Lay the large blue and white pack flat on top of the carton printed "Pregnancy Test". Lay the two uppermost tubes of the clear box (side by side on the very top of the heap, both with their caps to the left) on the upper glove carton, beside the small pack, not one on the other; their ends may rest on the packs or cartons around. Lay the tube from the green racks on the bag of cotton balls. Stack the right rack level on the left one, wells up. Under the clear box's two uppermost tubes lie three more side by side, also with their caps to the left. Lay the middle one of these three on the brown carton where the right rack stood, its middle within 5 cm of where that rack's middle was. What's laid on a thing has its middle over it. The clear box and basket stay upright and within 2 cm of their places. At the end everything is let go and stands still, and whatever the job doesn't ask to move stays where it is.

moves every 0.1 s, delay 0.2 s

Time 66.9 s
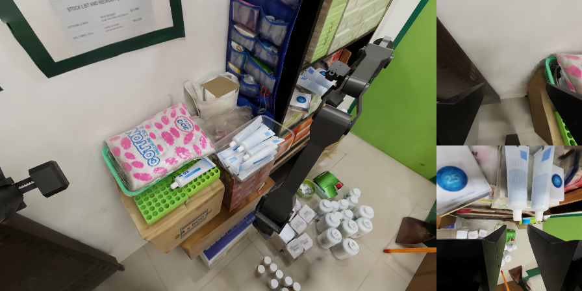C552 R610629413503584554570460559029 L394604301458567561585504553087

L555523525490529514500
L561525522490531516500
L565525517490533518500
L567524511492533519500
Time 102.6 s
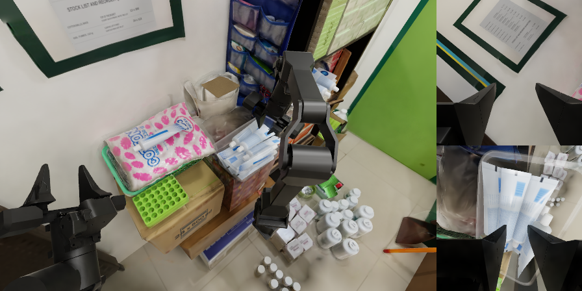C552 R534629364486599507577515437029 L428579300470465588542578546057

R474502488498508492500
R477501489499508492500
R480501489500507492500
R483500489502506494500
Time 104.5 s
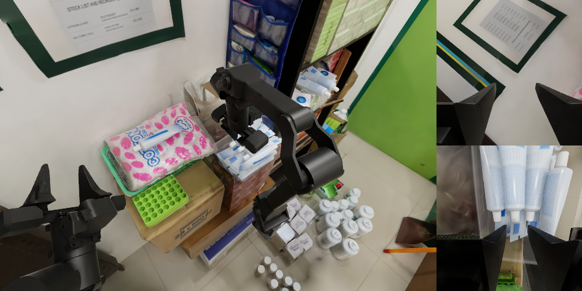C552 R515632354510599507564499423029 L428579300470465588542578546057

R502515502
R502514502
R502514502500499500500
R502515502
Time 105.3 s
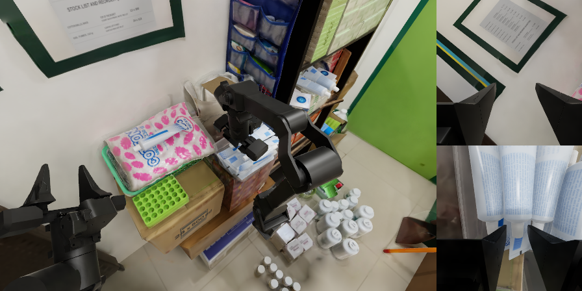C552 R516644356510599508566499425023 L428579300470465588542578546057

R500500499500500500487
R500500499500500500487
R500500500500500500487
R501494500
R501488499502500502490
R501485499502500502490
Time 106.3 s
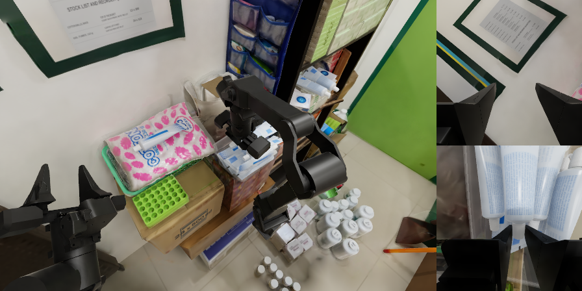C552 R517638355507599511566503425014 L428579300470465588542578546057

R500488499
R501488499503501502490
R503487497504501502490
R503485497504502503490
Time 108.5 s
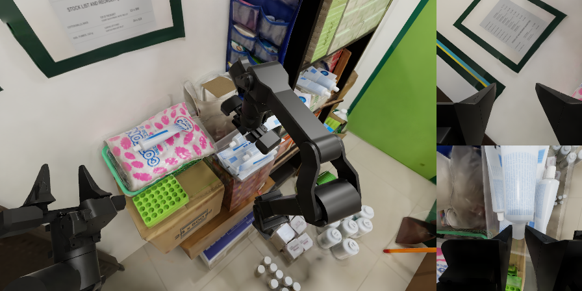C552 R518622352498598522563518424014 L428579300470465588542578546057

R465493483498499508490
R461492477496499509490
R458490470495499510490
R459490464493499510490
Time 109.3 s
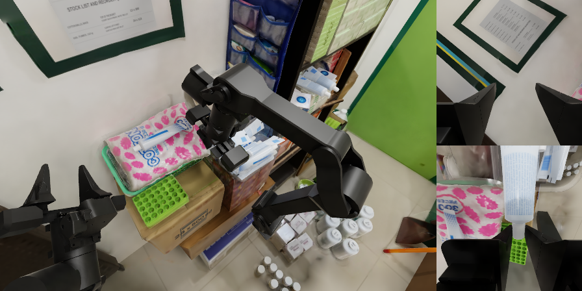C552 R490616332477597511561523424014 L428579300470465588542578546057

R483489446488498505490
R489489448488498503490
R495490452489498501490
R499492458490498500490
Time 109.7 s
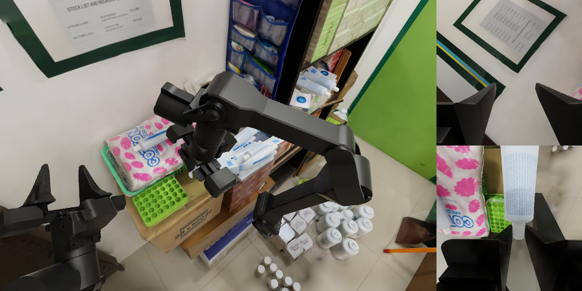C552 R481612311469595496561516423014 L428579300470465588542578546057

R501493466492499499490
R502495475494499499490
R502497486497500499490
R501499494
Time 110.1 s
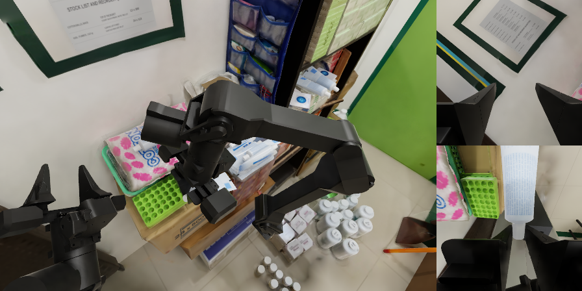C552 R481608295469594484563507422014 L428579300470465588542578546057

hold
hold
hold
hold
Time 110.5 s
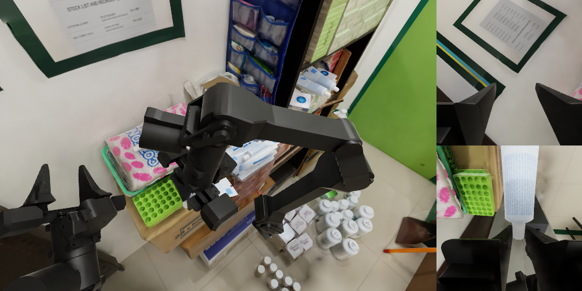C552 R481608293470594482563506423014 L428579300470465588542578546057

R500502501500499500490
R499507503502496502490
R499513506504493504490
R498520509507489506490
R499526511509486506490
R500531512511483507490
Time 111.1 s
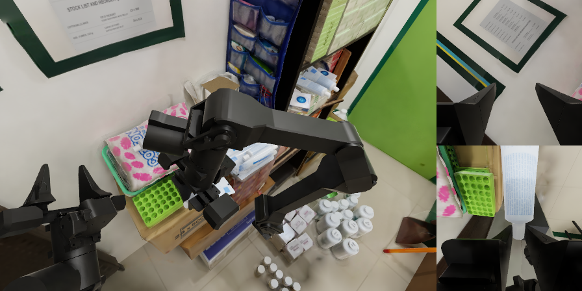C552 R481613295467593483569512429014 L428579300470465588542578546057

R501536514513482507490
R502539515514481507490
R503541515515481507490
R505541515515481507490
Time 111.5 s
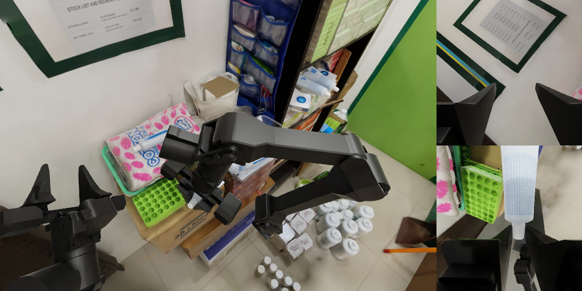C552 R481624299462592489581527448014 L428579300470465588542578546057

R506540513515482506490
R507537513515484504490
R507534510513485504490
R506528509511488503490
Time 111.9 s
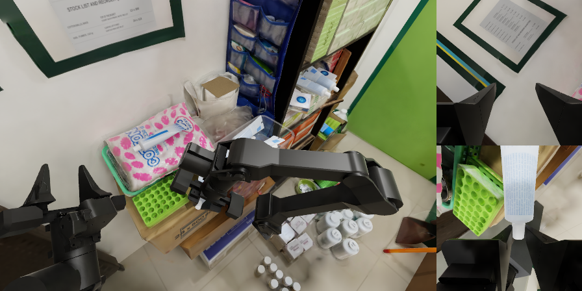C552 R483640305457590496588541477014 L428579300470465588542578546057

R505521506509491502490
R503513504506495501490
R501506502
hold
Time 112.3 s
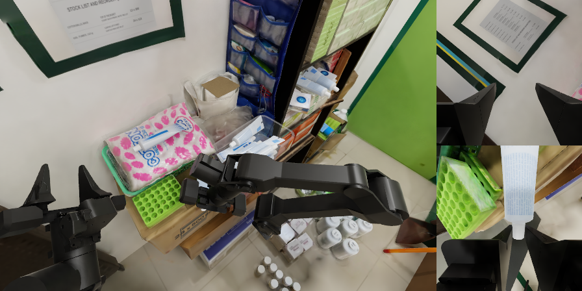C552 R486651307454589501589546497014 L428579300470465588542578546057

hold
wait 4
R498504504501502500490
R497508508502504501490
R496511510503504501490
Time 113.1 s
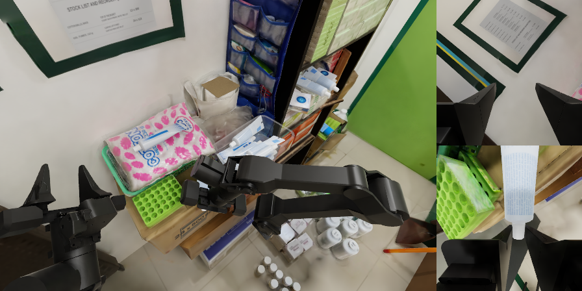C552 R486652308453588502588547498014 L428579300470465588542578546057

R496512510503505501490
R496511509503505500490
R496511509503505500490
R496511509503504501490
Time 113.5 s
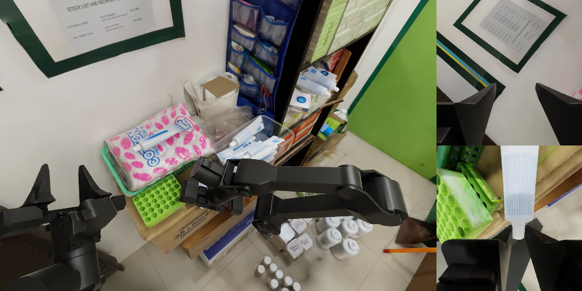C552 R484655312452587509587548495014 L428579300470464588542578546057

R497510508502503501490
R499506504501502500515
R500502501500501499515
R500501500500500500514
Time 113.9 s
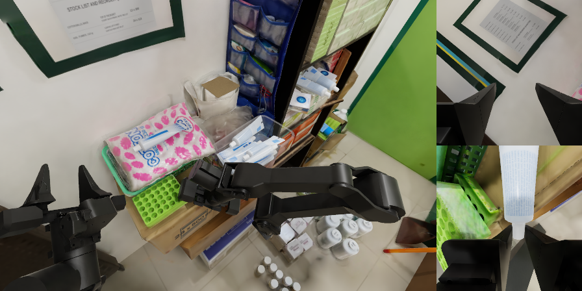C552 R482659315452586514586550493014 L428579300470464588542578546057

hold
hold
hold
hold
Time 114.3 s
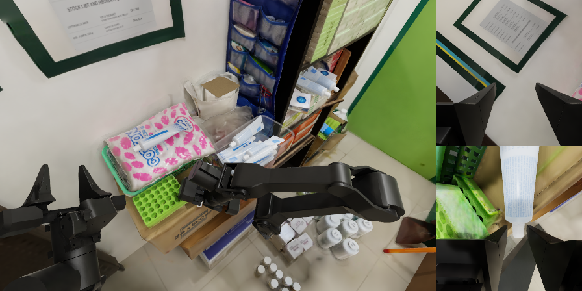C552 R482659315452586515587550492027 L428579300470464588542578546057

hold
R503496496
R504491493
R504488492
R505488492
R505489491
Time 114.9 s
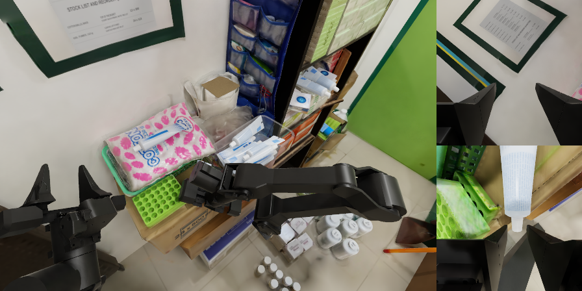C552 R484657313452587514587549493027 L428579300470464588542578546057

R504489491
R504489492
R504488491
R503493495
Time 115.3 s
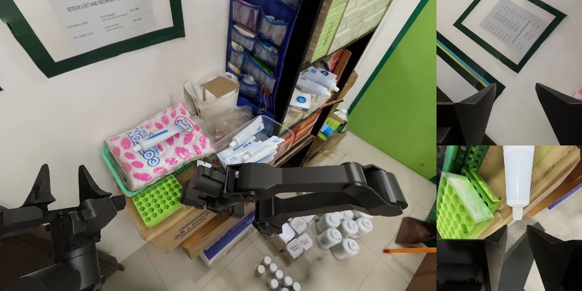C552 R485653310452586515587549493027 L428579300470464588542578546057

R501498498
hold
hold
hold
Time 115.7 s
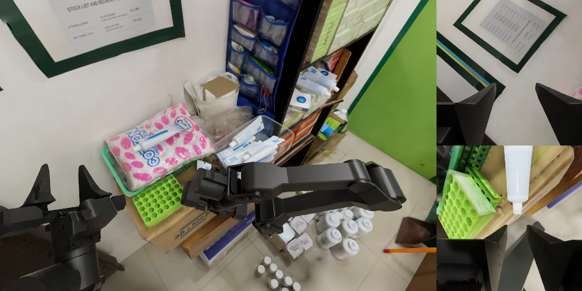C552 R486651308452586515587549493027 L428579300470464588542578546057

hold
hold
hold
hold
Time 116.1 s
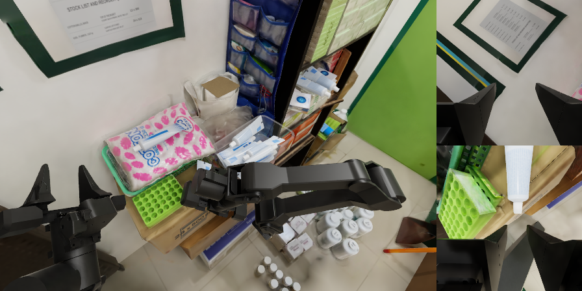C552 R486651308452586515587550493027 L428579300470464588542578546057

hold
hold
hold
hold
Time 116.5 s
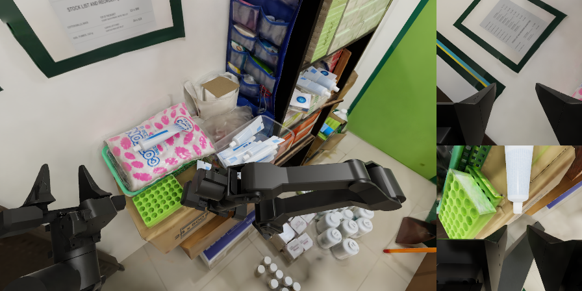C552 R486651308452586515587550493027 L428579300470464588542578546057

hold
hold
hold
hold
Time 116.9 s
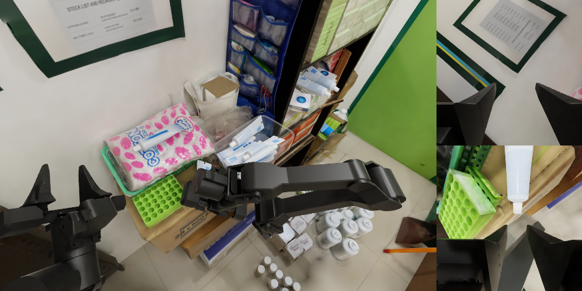C552 R486651308452586515587550493027 L428579300470465588542578546057

done
